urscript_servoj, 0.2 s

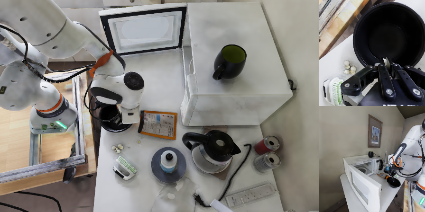R joints -19 -1 -1 -161 -1 146 28, 283 -102 82, -24 9 -97, 73 67 -12, 12. Camera 357 -515 960, 11 45 -89, 97 -24 0
servoj([-0.3385, -0.0187, -0.0099, -2.8123, -0.0121, 2.5485, 0.4912])
rq_move(221)

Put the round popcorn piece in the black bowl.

servoj([-0.3181, 0.0555, 0.0114, -2.8520, -0.0073, 2.6680, 0.5422])
rq_move(220)
